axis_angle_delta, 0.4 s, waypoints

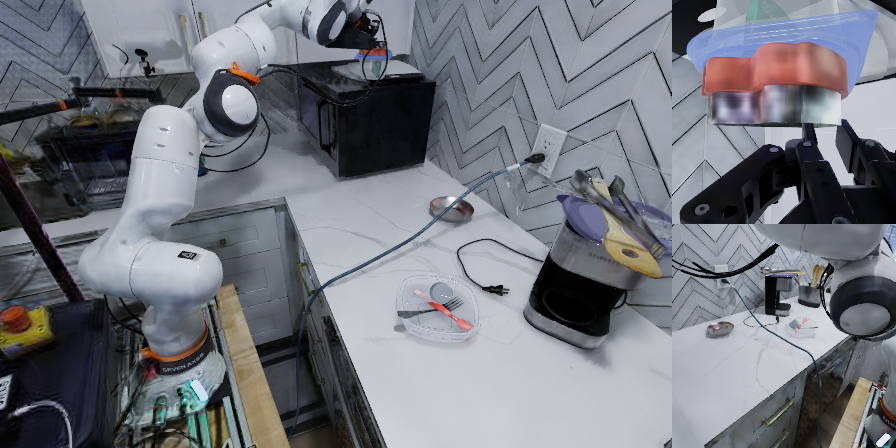R 735 503 469, 66 56 -50, -64 77 1, 22. Camera 109 -551 589, 35 74 -57, 90 -44 -2

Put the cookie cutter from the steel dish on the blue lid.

position: 0.1 0.5 0.3; rotation: 0.18 -0.97 0.14 0.6; gripper: 2.4
